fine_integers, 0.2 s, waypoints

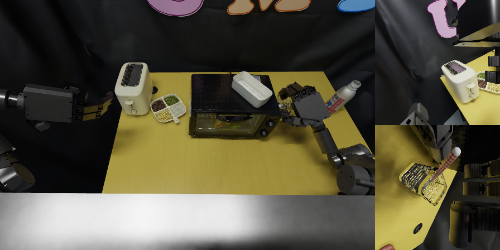R 560 -423 151, 62 16 -77, -79 10 -61, 37, tips -60 -68 136, -67 -111 133, -43 -128 132, -6 -90 64. L 461 380 307, 84 32 -44, 33 -94 -6, 128, tips -62 48 147, -95 192 126, -74 219 119, -11 105 32. Base. Camera 61 0 763, 53 1 -85, 1 -100 0
56038,-42336,15077,-17281,18131,-4416,3652,-5978,-6756,13590,-6721,-11140,13337,-4279,-12795,13163,-560,-8980,6361,46089,37979,30692,-24589,-3703,-15134,12806,-6173,4796,14653,-9465,19159,12610,-7367,21879,11912,-1123,10496,3207,0,0,0

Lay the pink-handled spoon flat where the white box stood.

55969,-42206,14973,-17352,18095,-4439,3968,-5980,-6762,13586,-6712,-11120,13323,-4269,-12771,13148,-558,-8986,6382,46085,37970,30715,-24597,-3706,-15133,12795,-6146,4800,14646,-9472,19170,12606,-7363,21874,11915,-1117,10496,3226,-1,0,-4
